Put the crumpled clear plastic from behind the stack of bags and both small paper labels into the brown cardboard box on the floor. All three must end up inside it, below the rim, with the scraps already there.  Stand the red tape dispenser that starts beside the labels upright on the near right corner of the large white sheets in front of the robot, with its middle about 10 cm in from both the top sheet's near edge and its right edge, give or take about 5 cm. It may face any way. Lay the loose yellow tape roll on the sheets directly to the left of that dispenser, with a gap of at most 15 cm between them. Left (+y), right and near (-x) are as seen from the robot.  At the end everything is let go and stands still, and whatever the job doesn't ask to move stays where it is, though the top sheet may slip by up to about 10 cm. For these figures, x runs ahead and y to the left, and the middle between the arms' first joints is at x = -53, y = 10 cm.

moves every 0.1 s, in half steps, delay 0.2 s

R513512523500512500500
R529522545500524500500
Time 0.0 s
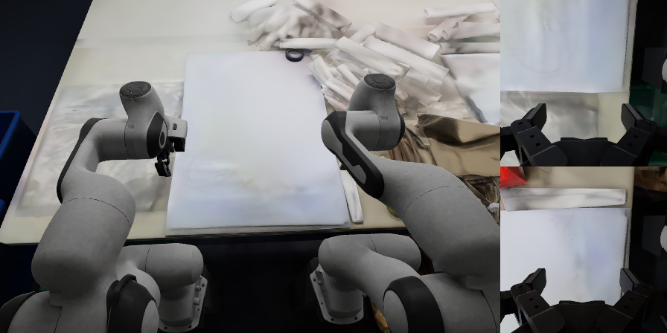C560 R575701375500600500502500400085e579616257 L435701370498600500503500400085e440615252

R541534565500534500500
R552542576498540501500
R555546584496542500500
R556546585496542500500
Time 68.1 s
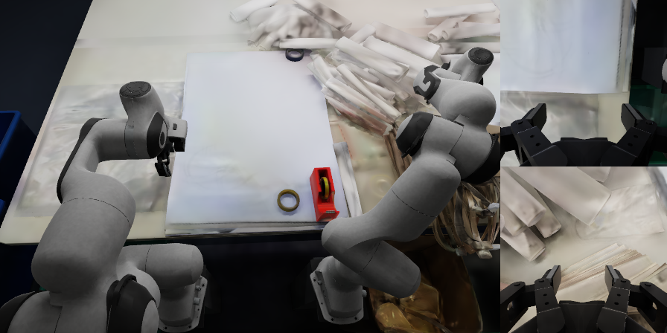C560 R696725456522593529594487468052e616639344 L435701370498600500503500400085e440615252

R505520528
R501516525
R501514523
R500512522
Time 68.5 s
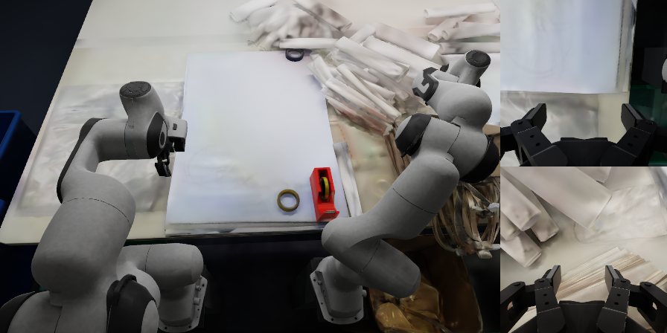C560 R698729458522593529594487468052e618643346 L435701370498600500503500400085e440615252

R500512522
R498510522
R497504519
R494500517
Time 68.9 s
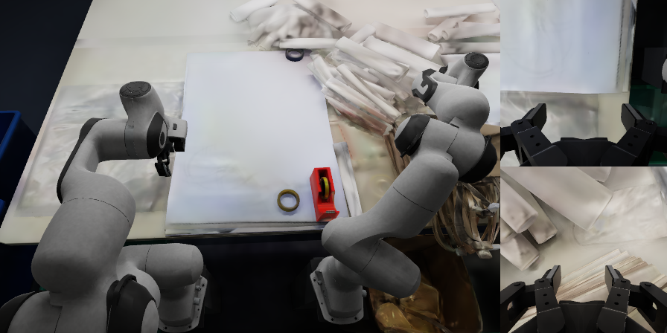C560 R699731460522593529594487468052e619645348 L435701370498600500503500400085e440615252

R493496516
R491494514
R490494513
R490494513
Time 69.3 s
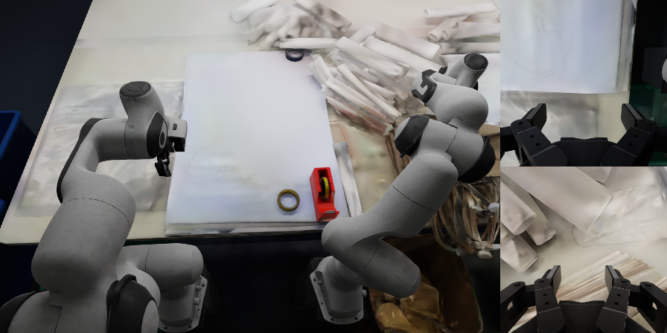C560 R699732460522593529594487468052e619646348 L435701370498600500503500400085e440615252

R491496510
R494498507
R496500501
hold
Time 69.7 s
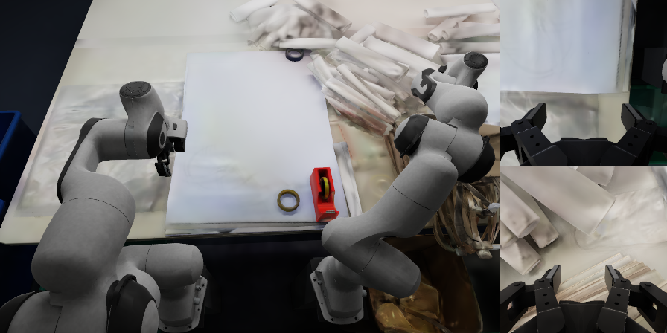C560 R698731462522593531594488469052e619646349 L435701370498600500503500400085e440615252

hold
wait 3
R502522506
R505542513
R511562522
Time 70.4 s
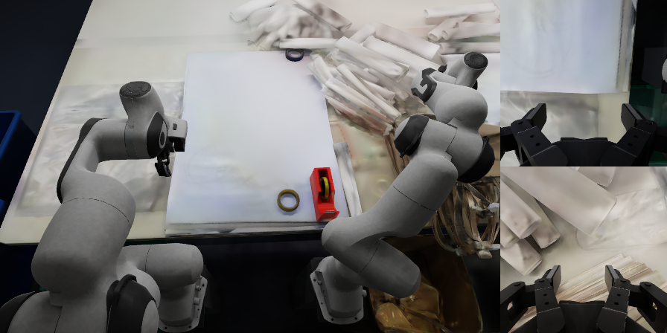C560 R698732462521593531594489469052e620648349 L435701370498600500503500400085e440615252

R513574527
R517578532
R519576538
R522570539
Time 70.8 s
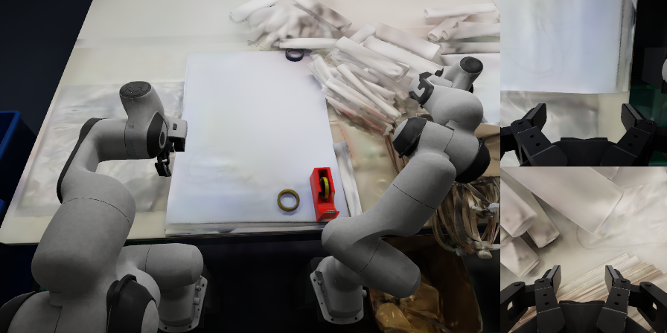C560 R699741463520594529594490469052e621653352 L435701370498600500503500400085e440615252

R523564541
R523560541
R523558541
R520556539
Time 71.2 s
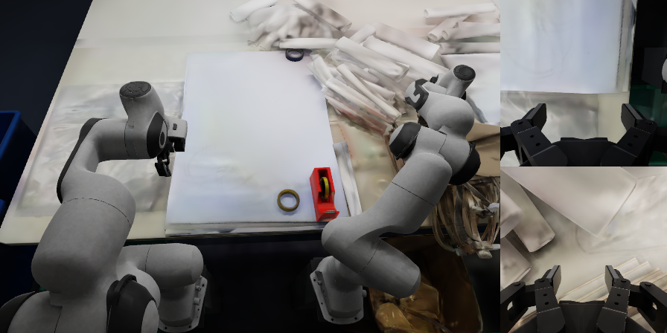C560 R701752467519594529594490468052e624664355 L435701370498600500503500400085e440615252

R519554538
R513538532
R509528529
R506520526
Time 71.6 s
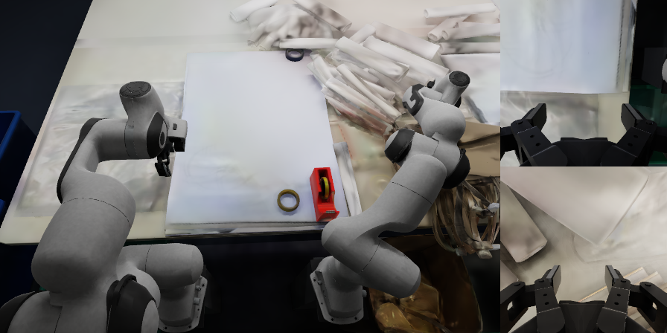C560 R704760470520593530594490468052e625674357 L435701370498600500503500400085e440615252

R505518524
R504520522
R504522520
R501522519
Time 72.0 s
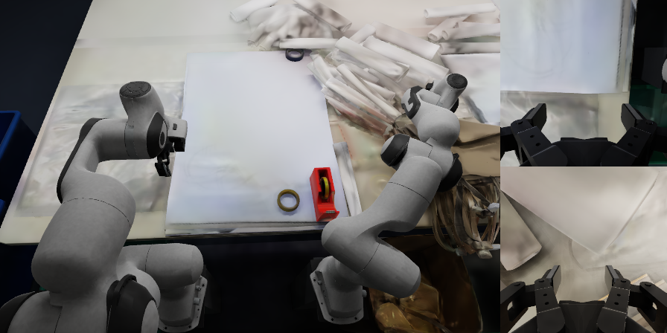C560 R706763472520593530594490468052e626681358 L435701370498600500503500400085e440615252

R500518517
R498512516
R498508516
R495508515
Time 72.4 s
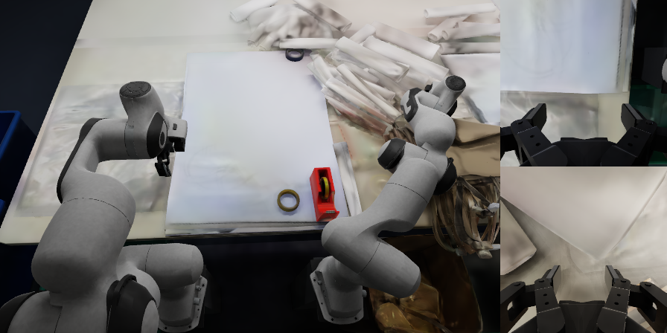C560 R707767472520593530594490468052e626687359 L435701370498600500503500400085e440615252

R494508513
R492508512
R492508512
R491506510
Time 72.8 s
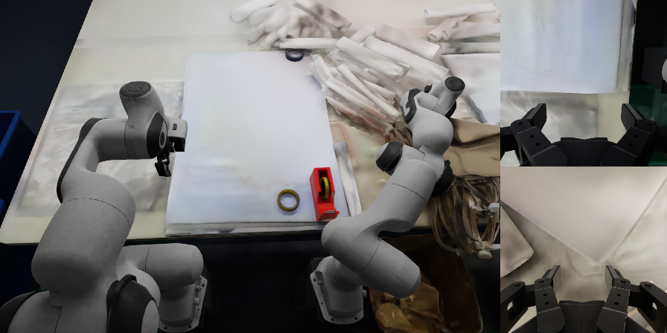C560 R707768473520593530594490468052e626690359 L435701370498600500503500400085e440615252

R491502510
R491502510
R491500510
R491500510
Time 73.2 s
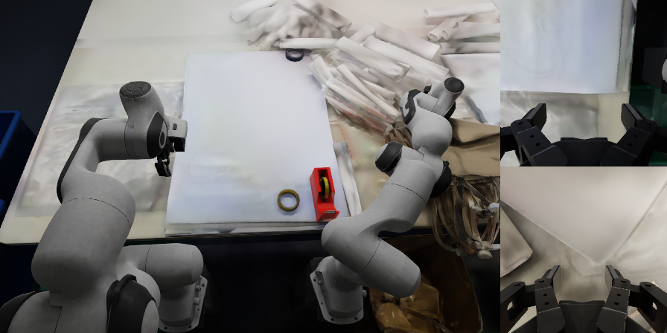C560 R707769473520593530594490468052e626691359 L435701370498600500503500400085e440615252

R493500509
R496502506
hold
R503502497
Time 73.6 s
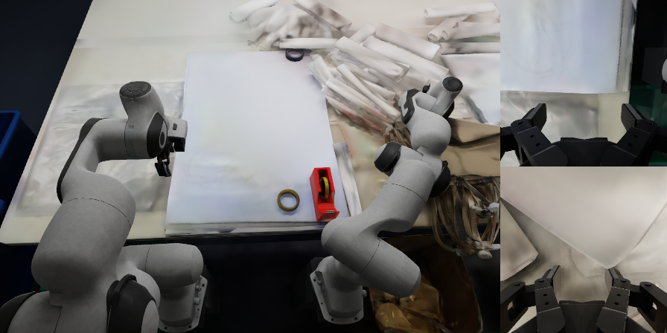C560 R705768474520593531594490469052e625692359 L435701370498600500503500400085e440615252

R507502495
R505500496
R505500496
R503500497
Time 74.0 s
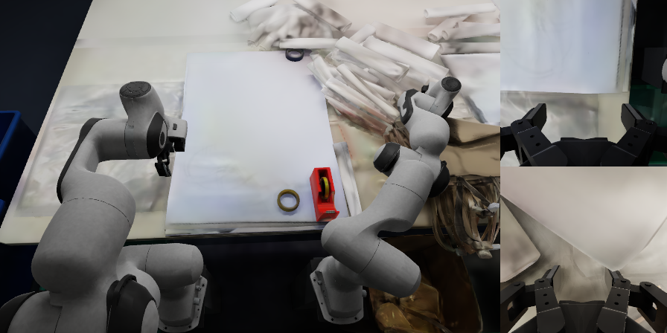C560 R705769474521593531595489469052e625692359 L435701370498600500503500400085e440615252

hold
hold
hold
hold
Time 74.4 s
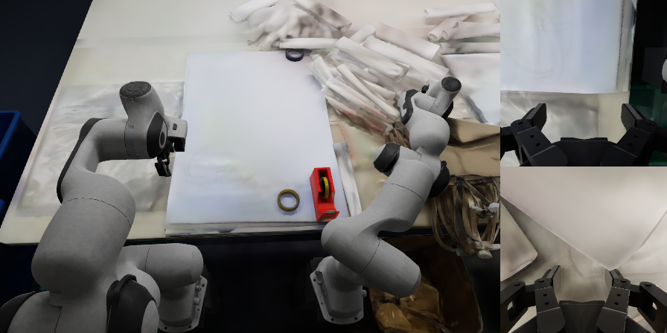C560 R706769474521593530594489469052e625692359 L435701370498600500503500400085e440615252

hold
R500500500500502500460
R500500500500502500460
R500500500500502500460
R500500500500500500461
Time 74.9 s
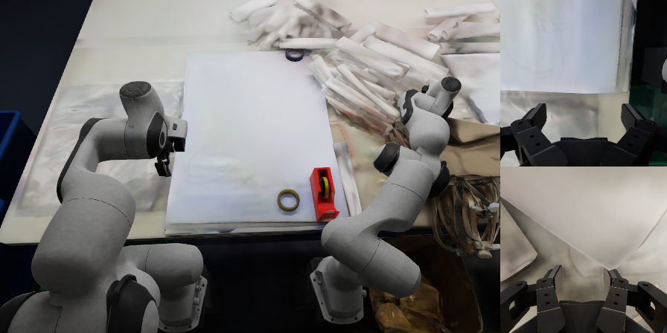C560 R706769474521593530594489469039e625692359 L435701370498600500503500400085e440615252

R498500501500500500470
R498500501500500500480
R498500501500500500489
R498500501500500500491
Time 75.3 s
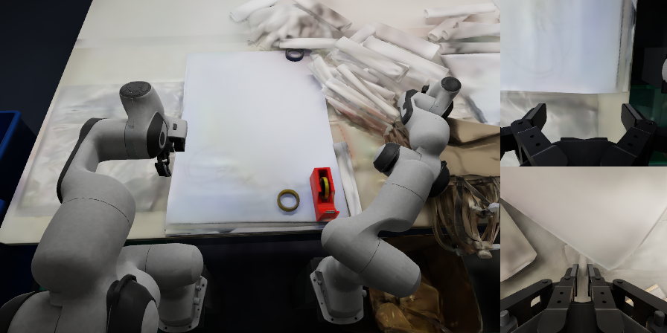C560 R706769474521593530594489468009e625692359 L435701370498600500503500400085e440615252

R498500501500500500491
R498500501500500500491
hold
hold
hold
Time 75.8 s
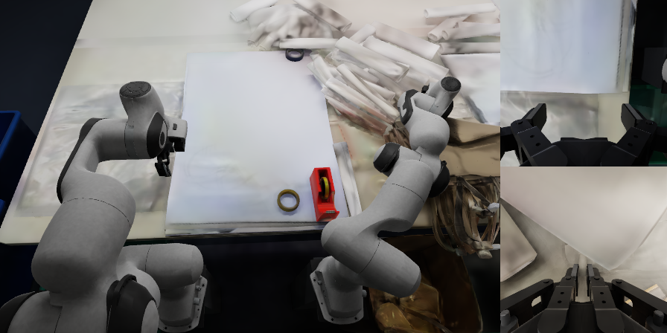C560 R706769474521593530594489468009e625692359 L435701370498600500503500400085e440615252

hold
hold
hold
hold
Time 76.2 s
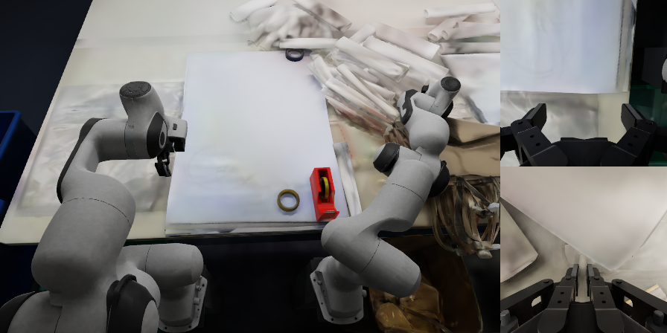C560 R706769474521593530594489468009e625692359 L435701370498600500503500400085e440615252

hold
R501488493499500503491
R504476488495500504491
R506464483493500505491
R507454475491500506491e507454495
R519442471493500505491
R525438464495500504491
R531438460
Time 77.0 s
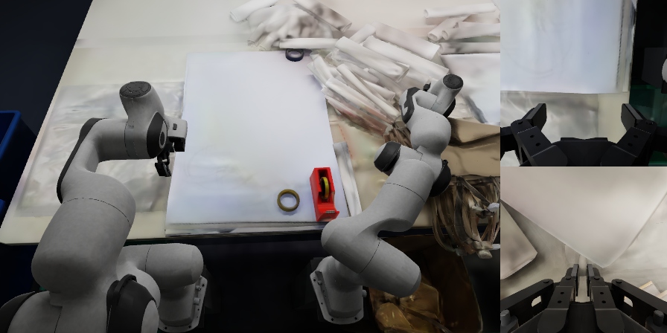C560 R707765473521594528594488468009e626690359 L435701370498600500503500400085e440615252

R534440456494498502491
R537434457496496501491
R536430462497496499491
R536422466501496497491
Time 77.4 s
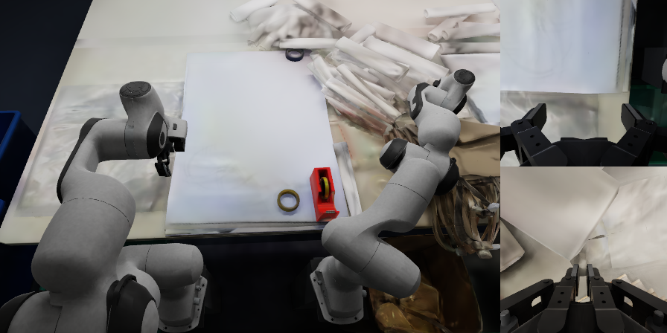C560 R713756469523593528593487466009e627684357 L435701370498600500503500400085e440615252

R538414472502494495491
R534408478506494493491
R533404480508494493491
R527384487511494489491
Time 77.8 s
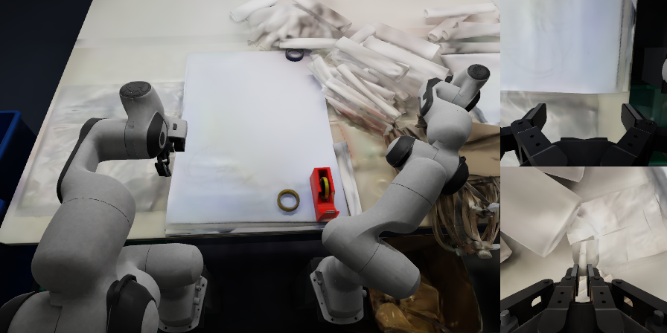C560 R720745466526592529593485466009e629677355 L435701370498600500503500400085e440615252

R522364491513494488491
R511346496514494488491
R501334497514494488491
R493332499515494490491
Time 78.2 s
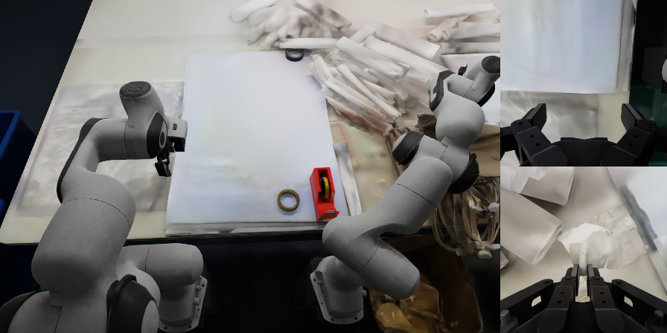C560 R725728466532588535592481464009e629668353 L435701370498600500503500400085e440615252

R488332498513494490491
R483336496513494490491
R481338495513494490491
R477340490515494490491
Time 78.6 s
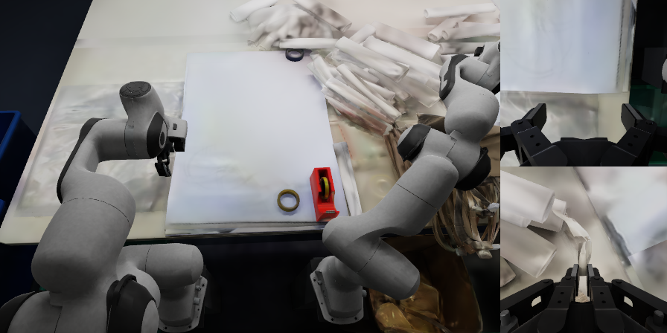C560 R726702467538583542590478463009e626657350 L435701370498600500503500400085e440615252

R471340486515494490491
R463344476510494494491
R456346466504494499491
R443354449496494506491
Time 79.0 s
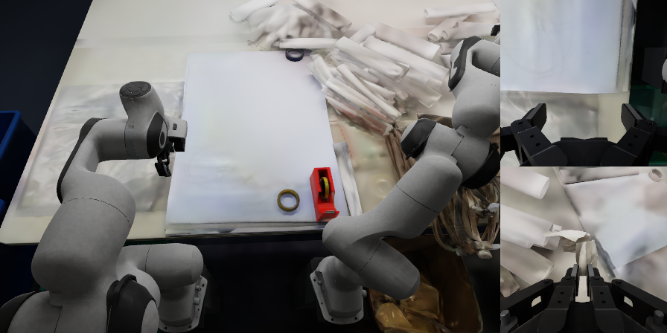C560 R725678466543577548589475461009e623647346 L435701370498600500503500400085e440615252

R433362434487494512491
R419380420484494515491
R410396415484494515491
R407426419483496517491
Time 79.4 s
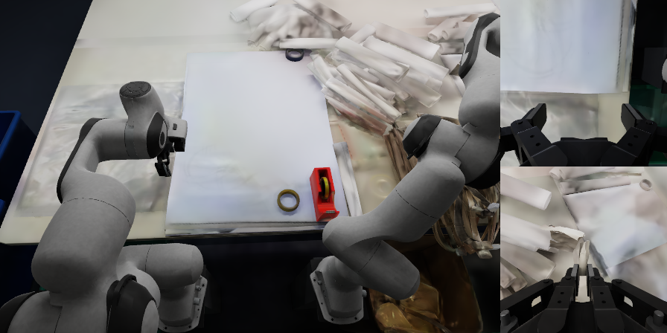C560 R718657458541579546589476462009e618637340 L435701370498600500503500400085e440615252

R405452419482496520491
R408470425482496520491
R407482429482498520491
R405488430483498522491
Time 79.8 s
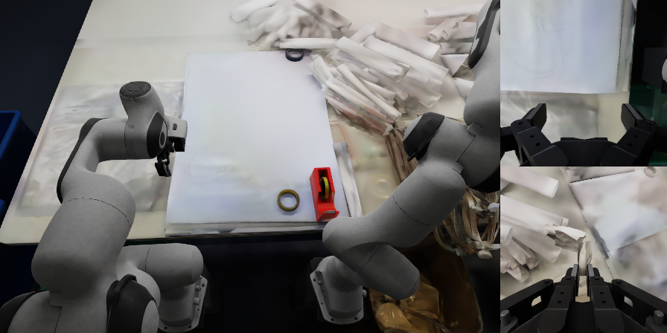C560 R708646447536585539591479463009e612628334 L435701370498600500503500400085e440615252

R404492431483500522491
R401496430484500519491
R401498430484500519491
R401500430486500519491
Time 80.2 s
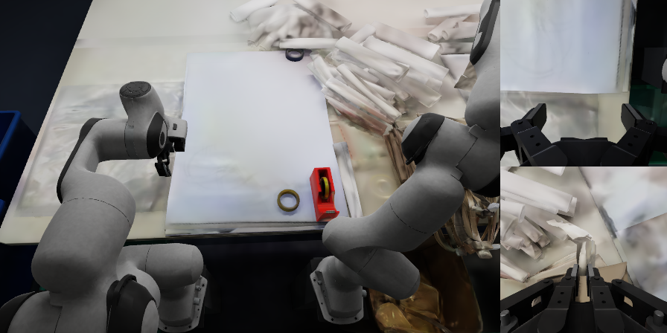C560 R697645438529591530592483464009e607622328 L435701370498600500503500400085e440615252

R398504429486498519491
R398508429486498519491
R398510429488498518491
R396512429488500518491
